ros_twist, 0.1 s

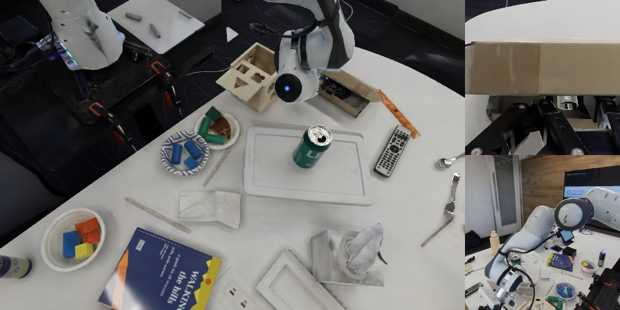R 499 505 62, -4 82 -56, 100 4 -1, 38. Camera 693 -178 728, -30 34 -89, 74 68 1

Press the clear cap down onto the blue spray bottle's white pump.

twist: {linear: {x: -0.002, y: 0.019, z: -0.023}, angular: {x: 0.00, y: 0.00, z: 0.00}}
gripper: {position: 0.039}
